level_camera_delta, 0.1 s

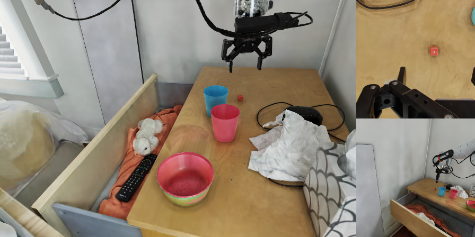R 191 297 675, 0 100 0, -100 0 -2, 88. Camera 405, -5 57 82, 100 9 0

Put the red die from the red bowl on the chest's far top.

R498500501500500500499
